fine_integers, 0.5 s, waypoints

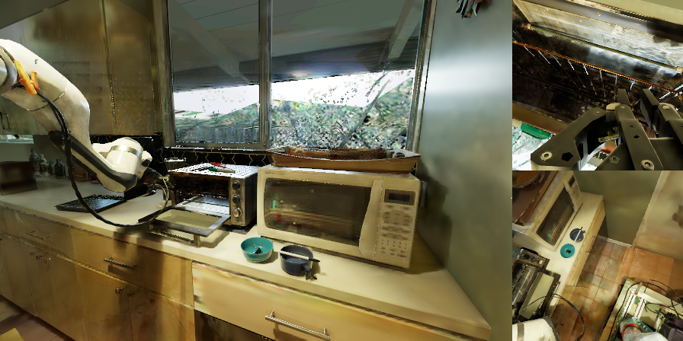R 644 173 193, 84 -12 -52, -7 94 -34, 19. Camera 33 -602 431, 86 49 -17, 49 -87 0
64420,17345,19337,-2766,21227,-3256,1895

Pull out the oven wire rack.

70032,19044,18312,-3439,21469,-2937,1900
